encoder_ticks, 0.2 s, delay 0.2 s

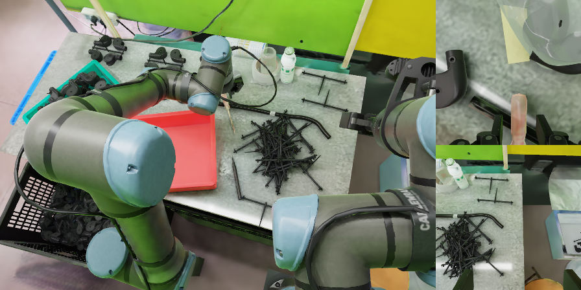R joints -72 -54 -112 -79 83 15, 367 -287 412, 46 1 -89, 1 -100 0, 88. L joints -90 -111 -112 -40 96 -32, 577 126 47, 16 10 -98, 53 -85 0, 37. Camera 62 -150 957, 33 24 -91, 29 -95 -15
1223,1438,774,1147,2998,2219,88,1027,786,775,1598,3137,1688,37

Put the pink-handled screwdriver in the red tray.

1223,1438,774,1147,2998,2219,88,1031,769,775,1612,3134,1701,0
